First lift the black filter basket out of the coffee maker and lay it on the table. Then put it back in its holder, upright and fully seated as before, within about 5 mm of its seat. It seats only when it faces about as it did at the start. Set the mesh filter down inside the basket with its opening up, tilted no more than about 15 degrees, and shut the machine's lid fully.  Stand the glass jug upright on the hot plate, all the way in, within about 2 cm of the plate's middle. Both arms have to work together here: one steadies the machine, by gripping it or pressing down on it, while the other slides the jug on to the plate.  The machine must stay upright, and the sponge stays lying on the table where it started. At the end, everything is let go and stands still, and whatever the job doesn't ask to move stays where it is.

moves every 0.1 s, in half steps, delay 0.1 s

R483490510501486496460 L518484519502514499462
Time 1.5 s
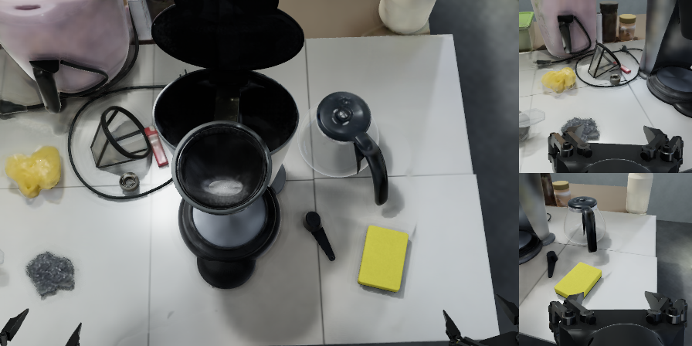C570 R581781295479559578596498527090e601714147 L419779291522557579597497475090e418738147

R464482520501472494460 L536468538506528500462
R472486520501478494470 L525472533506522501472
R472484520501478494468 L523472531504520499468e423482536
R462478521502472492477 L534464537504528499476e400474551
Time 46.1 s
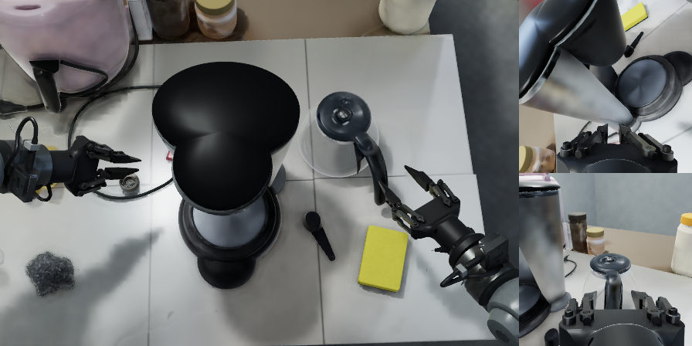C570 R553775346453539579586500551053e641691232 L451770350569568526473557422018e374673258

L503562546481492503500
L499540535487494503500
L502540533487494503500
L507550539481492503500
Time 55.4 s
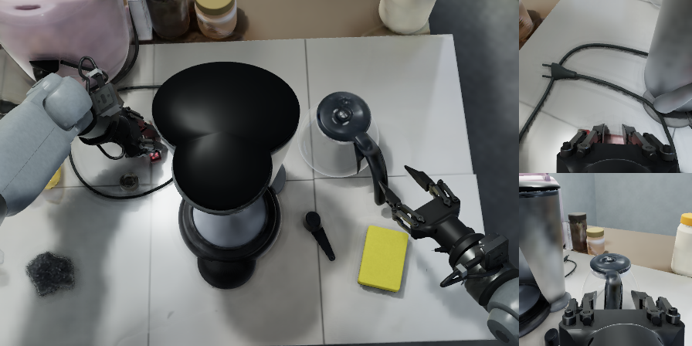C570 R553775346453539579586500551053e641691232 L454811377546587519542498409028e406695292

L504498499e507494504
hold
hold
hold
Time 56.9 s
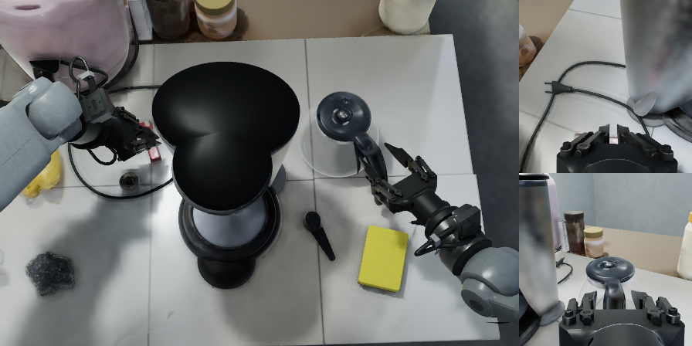C570 R546779359453539580586500551053e633686256 L454797370547585525535508407007e396681284

R481514524 L524496420524528502500
R484512521 L530494421525528500500
R484512521 L528496422527528501500e455498451
R489508512500500500460 L530496423526528503500e458502454
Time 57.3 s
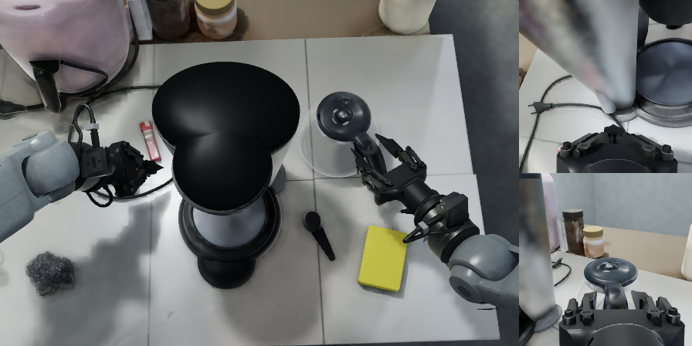C570 R542782365453539579586500551053e629687263 L458796355551579534513532406000e385677273

R495504503500500500460 L533494426525526500500
R500502500500500500460e506510493 L537492427527526501500
R500502500500500500472e506510491 L535496426526526503500
R502502499500500500472 L539496429524528502500
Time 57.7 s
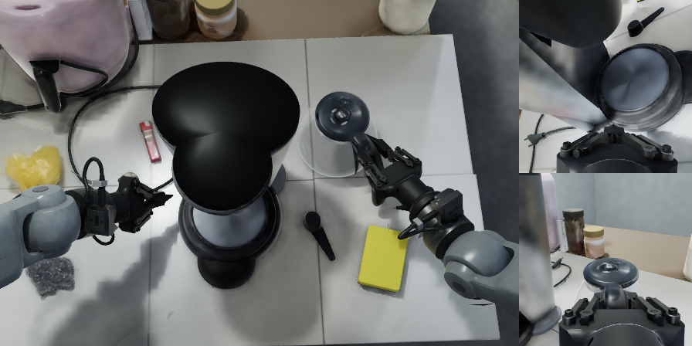C570 R541782366453539580586500551029e628687265 L464794341556573539495551414000e378677266

R502502499500500500472 L538496433527528501500
L535500437527526501500
L535504435524526502500
R500490500 L536508439526526504500
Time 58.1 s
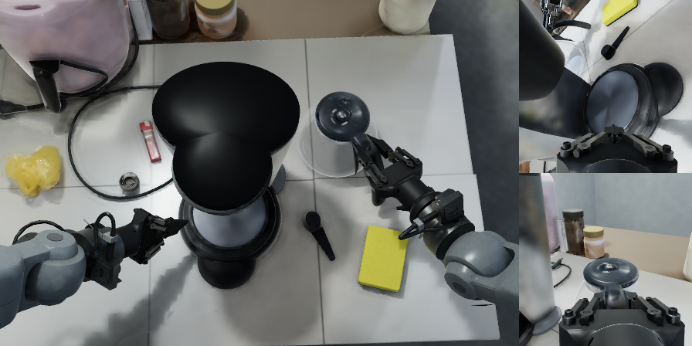C570 R541782365453538580586500551029e629688264 L470793331562566542480565427000e376678263

R500480500 L536510441526526503500
R500462502 L533516442524526502500e498526501
R499444504 L530520448524524502500e500528506
R496430507 L528526455524522502500
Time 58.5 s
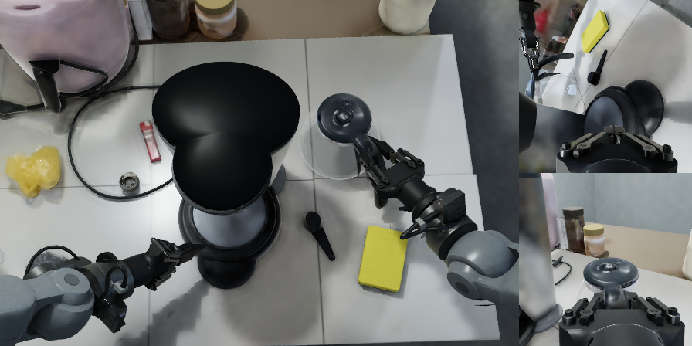C570 R542779364454541579586499551029e630686261 L478795320570558542465579450000e376682263

R498432508 L524530461520520503500
R496448507 L513524474512514503500
R498468510 L503526488504506501500
R496482507 L499528498
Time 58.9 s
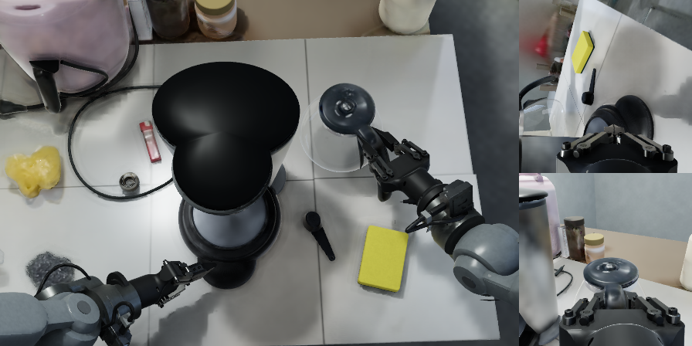C570 R542772365454540579586500551029e633684256 L482799314573554541459583462000e377686266

R497484505 L499528498
R497484505 L500520500
R496484507 L500518500
R495486505 L500516500502500500500
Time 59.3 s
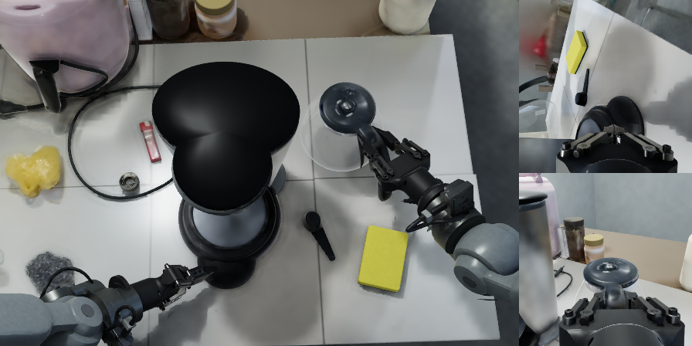C570 R542771365454540579586500551029e633684256 L482803314574554540459583463000e379689269

R497490505 L498514500
R497494503 L499514498
R498496501 L500512500
L500510500
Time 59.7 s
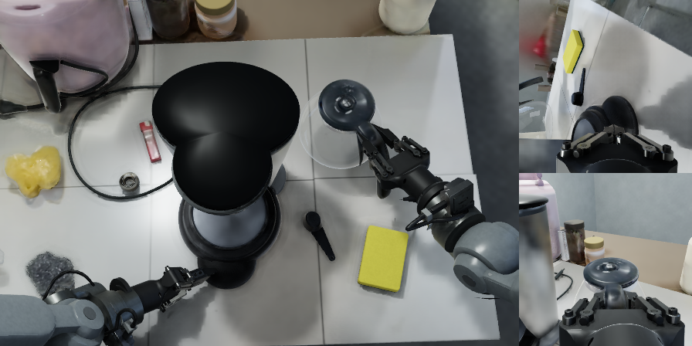C570 R542770365453539579586500551029e633684256 L482806314574554541459583463000e380691270

L500506502
hold
hold
hold
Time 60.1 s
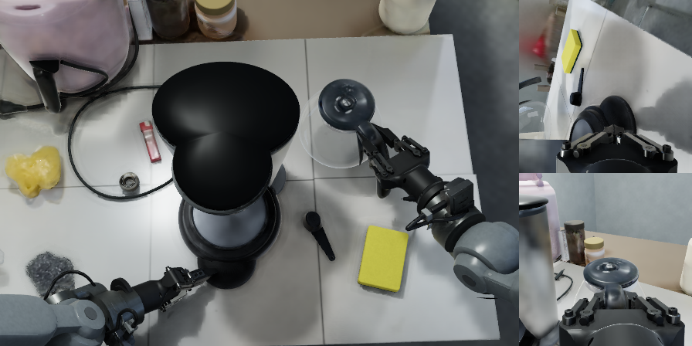C570 R542770365453539579586500551029e633684255 L482807314573554541459583463000e380691270

hold
R503496474500494500490
R507494448500486500490
R511498431498482500490
R516498430500484500490
R512496445500488502490
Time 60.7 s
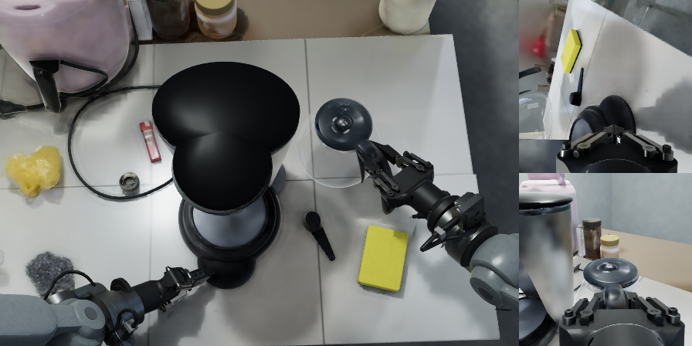C570 R541769355445539573579499561029e637686246 L482807314573554541459583463000e380691270

R504498443500488502490
R496498435500484500490
R494500441498486501490
R491500444500486502490
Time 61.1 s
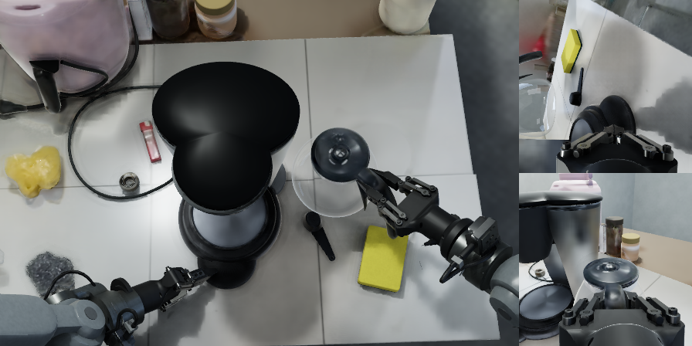C570 R540768342436539566572499570029e640690233 L482807314573554541459583463000e380691270

R483500438500482502490
R484504442498484501490
R480502448500486502490
R474502440500482500490
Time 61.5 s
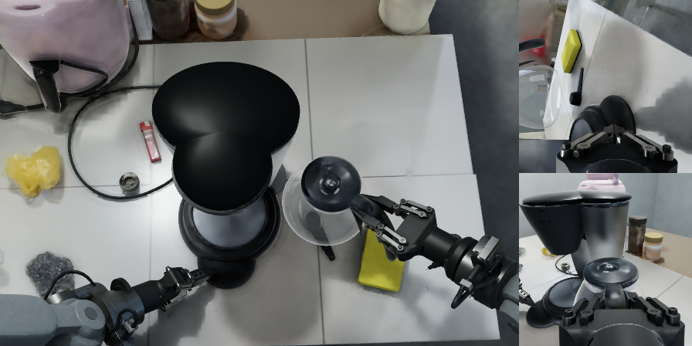C570 R537768331428539558562499578029e642694224 L482807314573554541459583463000e380691270

R473502446500484502490
R472504449498484501490
R467506444498482500490
R466506448498484500490
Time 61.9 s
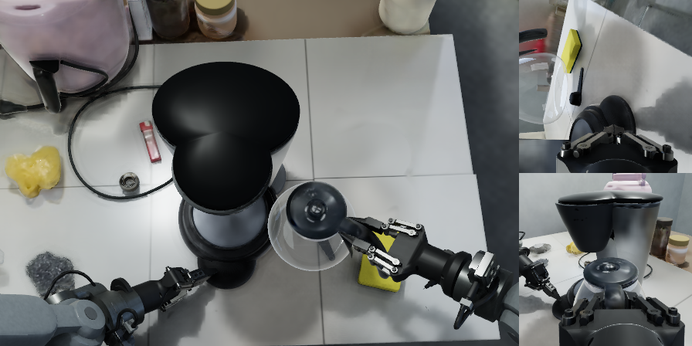C570 R531768320421539548552499586029e642696220 L482807314573554541459583463000e380691270

R466506471498492501490
R465508485498496501490
R465510485498494500490
R477510486
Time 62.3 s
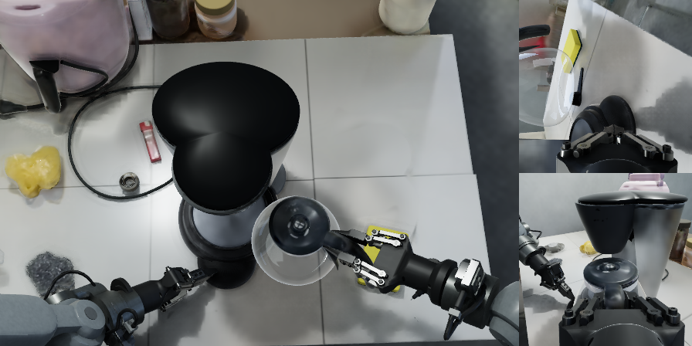C570 R524768316419538544547498588029e642694224 L482807314573554541459583463000e380691270

R484508492
R484508496
R481508493
R484508492
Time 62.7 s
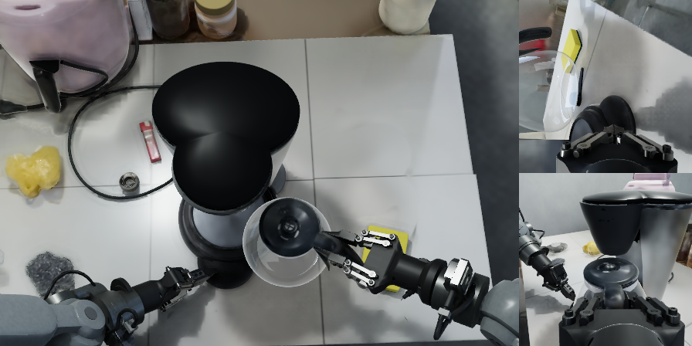C570 R521769316418538543546498589029e641692229 L482807314573554541459583463000e380691270

R485508492
R485508494
R485508494
R489506493
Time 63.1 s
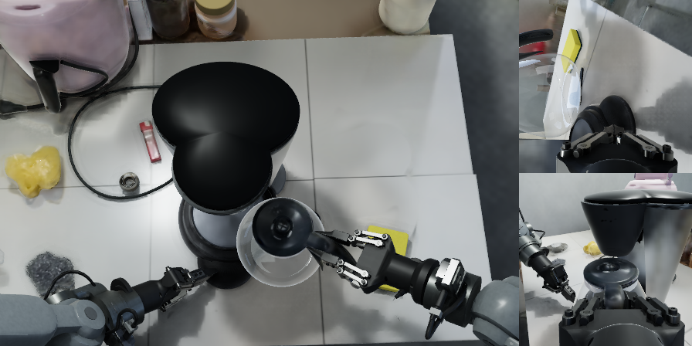C570 R518769316418539543546498589029e640690233 L482807314573554541459583463000e380691270

R496506493
R497506495
R499504496
R500504494
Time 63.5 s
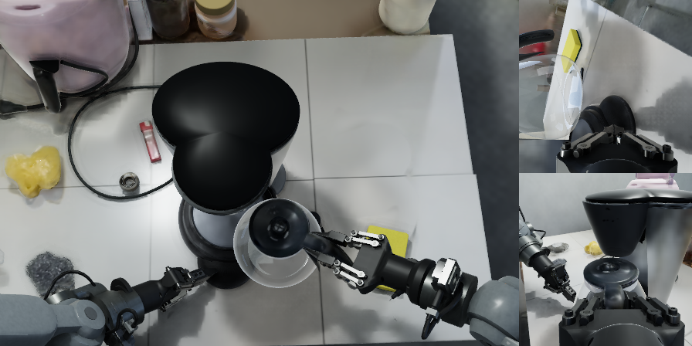C570 R517769315418539543546498589029e640690235 L482807314573554541459583463000e380691270

R500504494
R501504496
R500504498
hold
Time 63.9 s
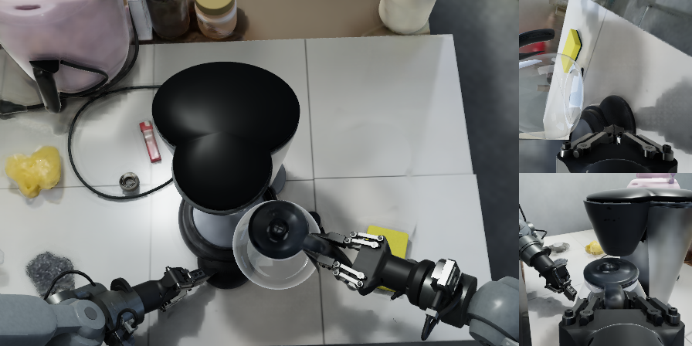C570 R517770315418539542545499589029e640690235 L482807314573554541459583463000e380691270

hold
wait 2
R496500501 L500502500
R491502502 L500506500
R487502503 L500508500
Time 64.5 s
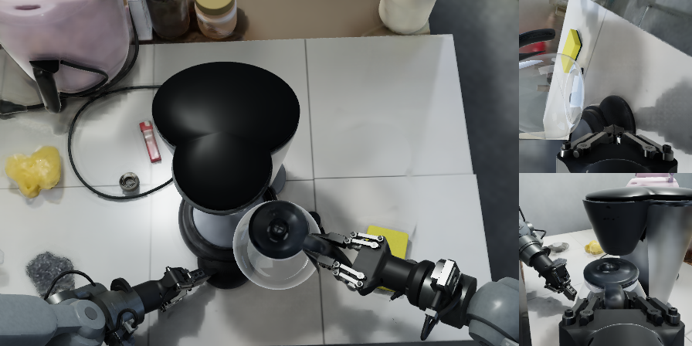C570 R517770315418539543546499589029e640689236 L482807314574554541459583463000e380692270

R489502501 L500506500
R489500501 L500506500
R489500503 L500506500
R487500503 L498508500
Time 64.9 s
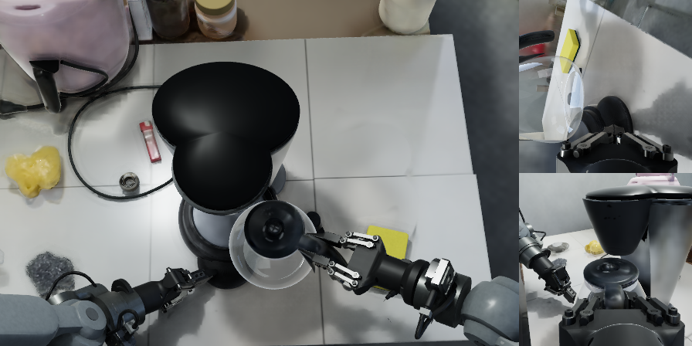C570 R515771316418539543546499589029e639688239 L482808314574554541459583463000e381693271

R489500501 L500506502
R500500500 L500500500
R500500500 L500500500
hold
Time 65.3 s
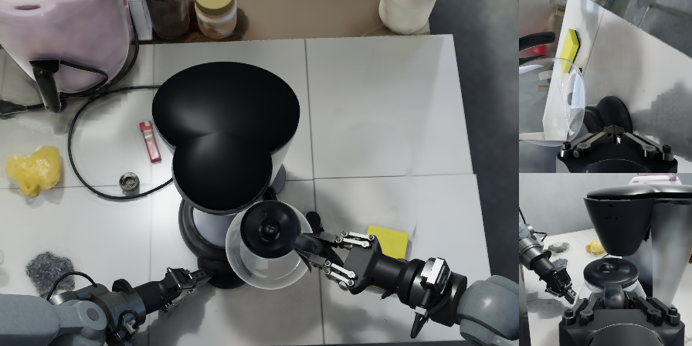C570 R514771315418539542546500589029e639688241 L482808314574554541459584464000e381693271

hold
L498504500
L498506500
L500506500
L500504500
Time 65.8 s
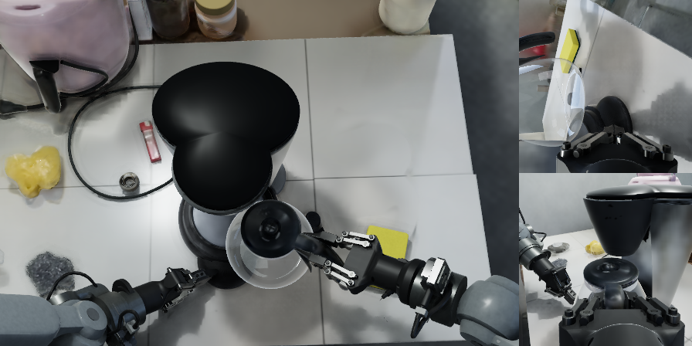C570 R514771316418539542546499589029e638688241 L482808314574554541459584464000e381693271

L498504500
L498504500
L498504500
L498504500
L498506500
L499506498
R495500503 L497504497
R491502504 L496504499
R489502503 L496504499
R489502503 L496504499
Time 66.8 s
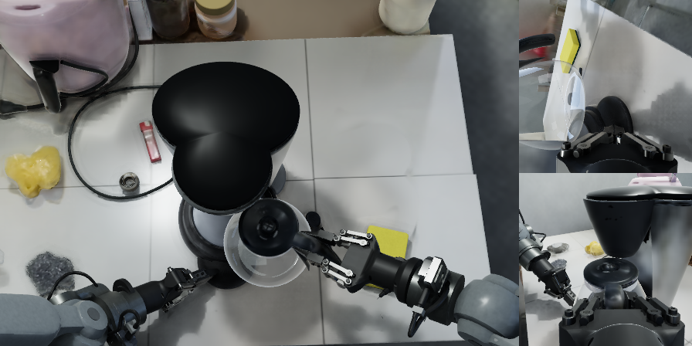C570 R513771316418539542546499589029e638687243 L483808314574553541459584464000e381693271

R488502505 L497504497
R489502503 L497504497
R492506500 L498504500
R496506501 L496504499
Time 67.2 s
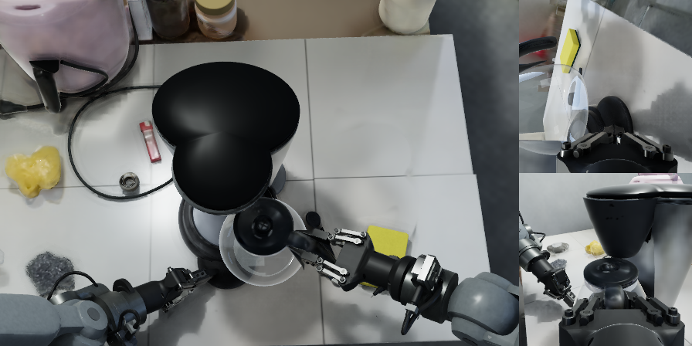C570 R511771317418539542546499589029e637687247 L483808314574553541459584464000e381693271

R500500500 L497504497
R500500500 L498504500
L498504500
L499504498
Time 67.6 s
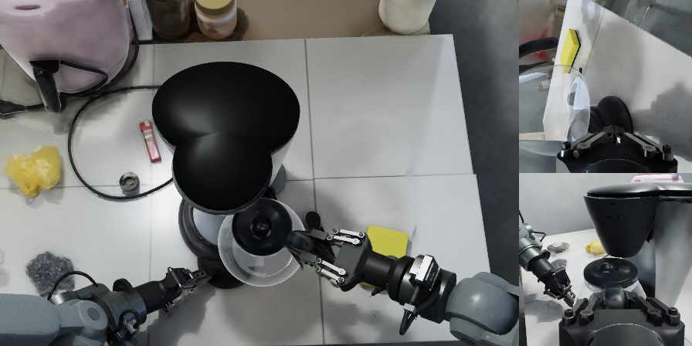C570 R511772317418539542545499589029e636686248 L483808314574553541459584464000e381693271

L499504498
R500496500 L498506500
R500494500 L498508500
R485496509 L499508498
R471498517 L499508498
R460498521 L498508500
R460500521 L498508500
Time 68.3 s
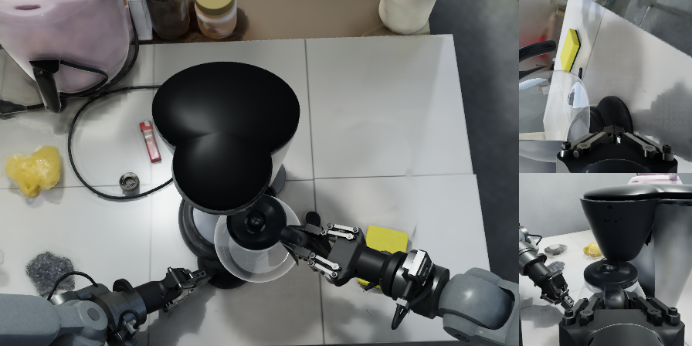C570 R506771320419539543546499589029e634685254 L483808314574553541460584464000e381693271

R462502521 L499508498
R463502524 L497508497
R467500525 L496508499
R471500524 L498508500
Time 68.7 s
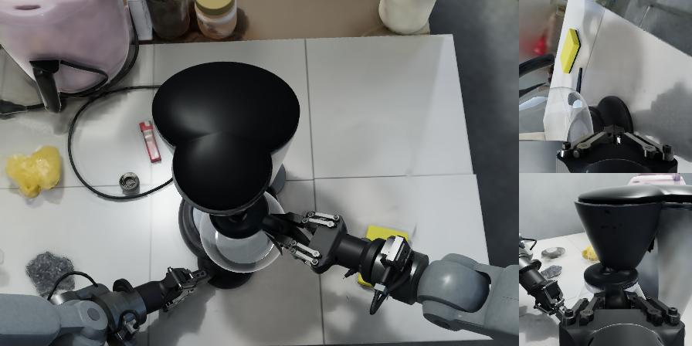C570 R500771325418539542546500589029e629684263 L483808314574553541460584464000e381693271

R479500519 L499508498
R500500500 L500500500500500500500
R500500500500500500490
hold
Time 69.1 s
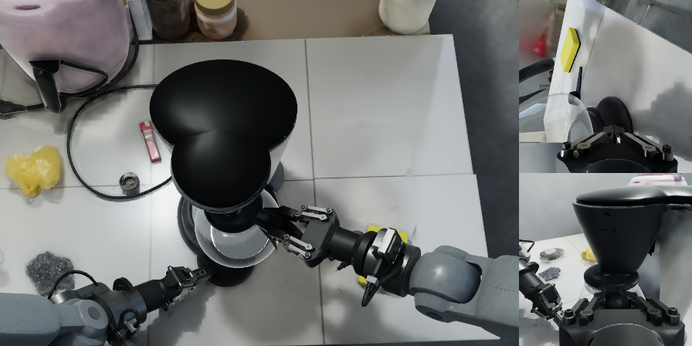C570 R499771326418539542546500589029e627684265 L483808315574553542460584464000e381693271

hold
hold
hold
R500504502503500503490 L500504498
R500506502505498505490 L500506498
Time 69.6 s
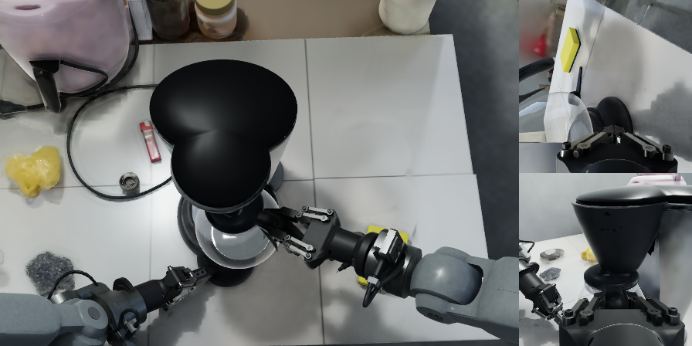C570 R499771326418538543546500589029e628684265 L483808315574553542460584464000e381693271

R502506500 L500506498
R502504499 L500506498
L500506498
L500506498
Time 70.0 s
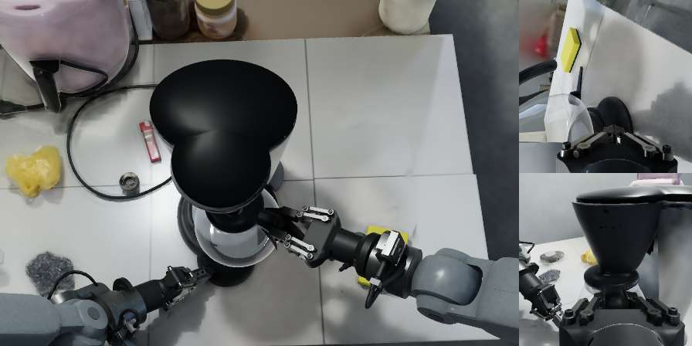C570 R499772326417536543545499589029e627685266 L483808315574553542460584464000e381694271

L500506498
L500506498
L500506498
L500506498
R497500503 L500506498
R494502509 L500506498
R493500511 L500506498
R491500510 L500506498
R491500510 L500506498
R492500508 L500506498
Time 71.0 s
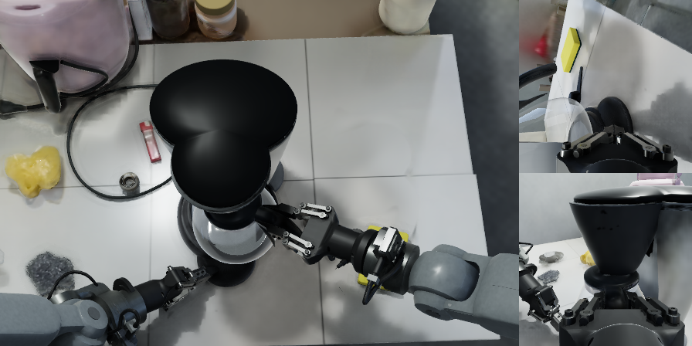C570 R498772328417536543545499589029e626685267 L483808315574553542460584464000e381694271

R493500511 L500506498
R493500513 L500506498
R493500511 L500506498
R492500508 L500506498
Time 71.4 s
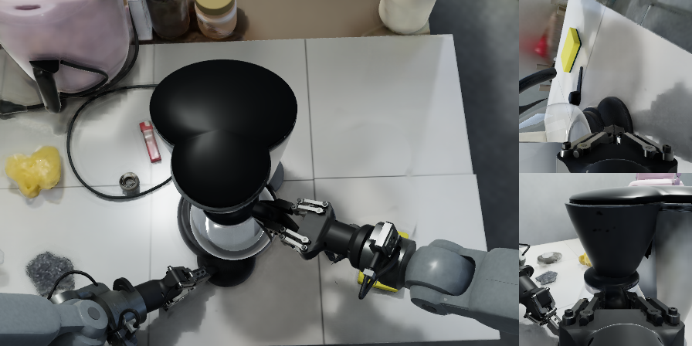C570 R496772330417536543545499589029e625685269 L483808315574553542460584464000e381694271

R489500510 L500506498
R491500510 L500506498
R491500510 L500506498
R491500510 L500506498
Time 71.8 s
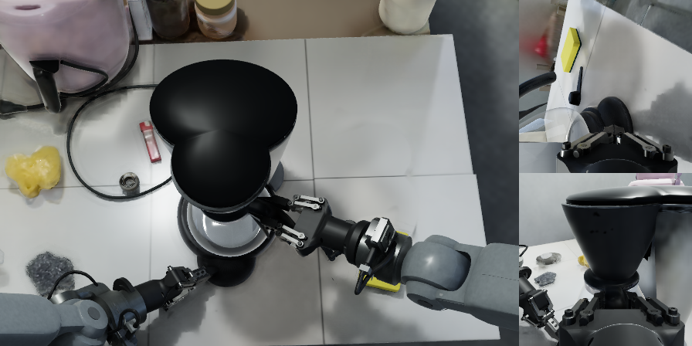C570 R495772331417536543545499589029e624685271 L483808315574553542460584464000e381694271

R492500508 L500506498
R495500505 L500506498
R497500503 L500506498
L500506498
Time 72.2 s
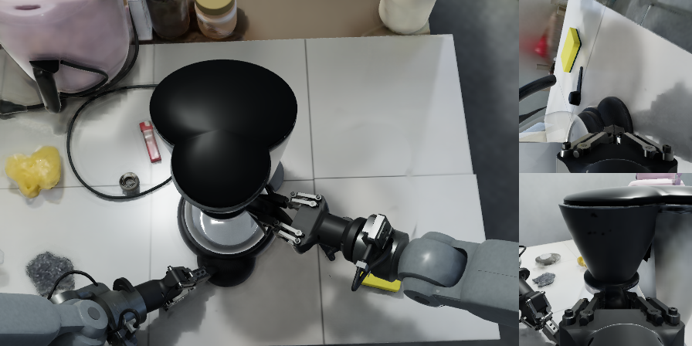C570 R494772332417536542545499589029e623685272 L483808315574553542460584464000e381694271

L500506498
L500506498
L500506498
L500506498
L500506498
R502500500500500500517 L500506498
R502500500500500500517 L500506498
R500502500500500500515 L500506498
R500502500500500500505 L500506498
R502502500 L500506498
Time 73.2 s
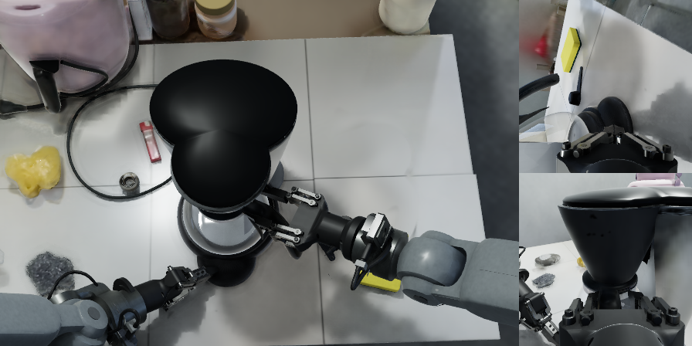C570 R494771333417536543545499589044e623685272 L483808315574553542460584464000e381694271

L500506498
L500506498
R524488487 L497486495500500502514
R550476475 L493468494500500502506
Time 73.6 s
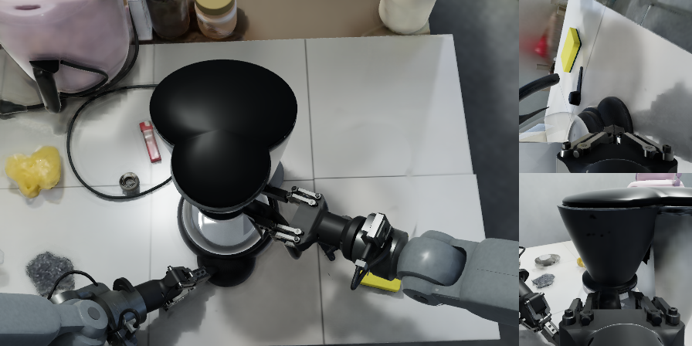C570 R494771332417536542545499589044e624685271 L483808315574553542460584464001e380693270

R566470475501496504509 L479448486500500498521
R567476480502492507509 L472442481501500496517
R565484488503494505506 L470450480500500498513
R542492496 L486468488
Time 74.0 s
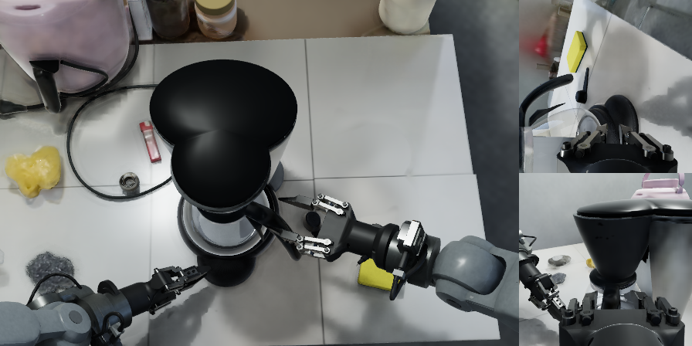C570 R506766326413533537539500592052e632685258 L477799311573554541459584463022e375686263

R533492498501498502510 L489472493502500499522
R530492489501494502510 L488472491500500498522
R534496494501496502507 L485472492500500498515
R528496495501496502500 L489474495
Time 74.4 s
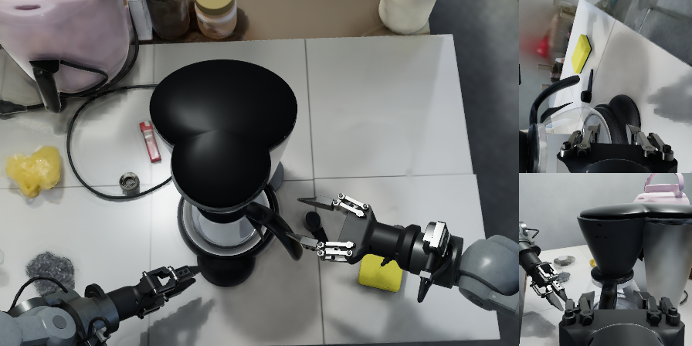C570 R511765324412531535537500593060e635685252 L474795309574554541459584463042e372682257

R524496496 L493478496
R519496497502498500500 L495482497
R516496496 L497486497
R513498497502498500500 L497486497
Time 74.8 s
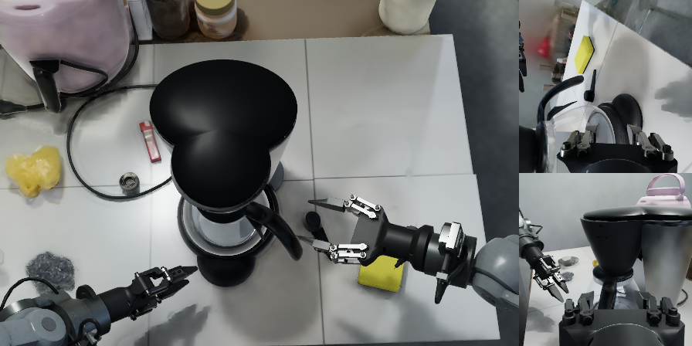C570 R515764323411530533535499594061e636686248 L472792308574554541459584464044e369680252

R511498497 L497486497e489500477
R513500497500498502500 L497486497
R512498495 L498486500
R508500500 L502490500
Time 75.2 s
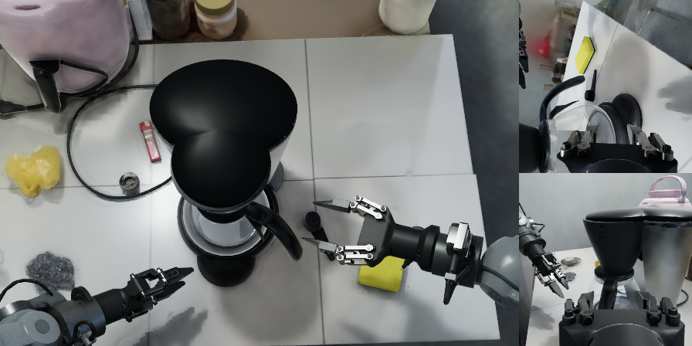C570 R517764322410529532533499594061e637686246 L470791308574554541459584463044e368680248

L502494500
L502494499
L504494501
L504496501
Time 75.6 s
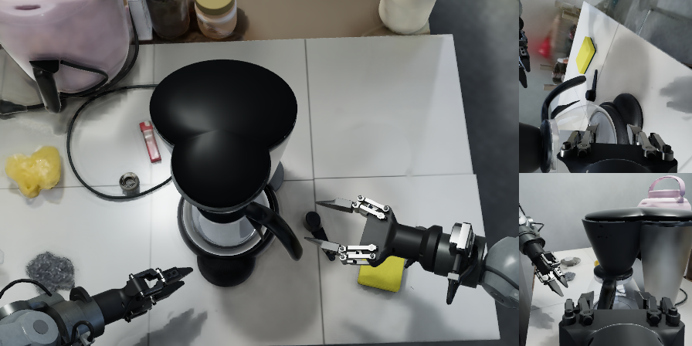C570 R518764322410529532533499594061e637686246 L470790307574554541459584464044e368680247

L504496501
hold
hold
hold
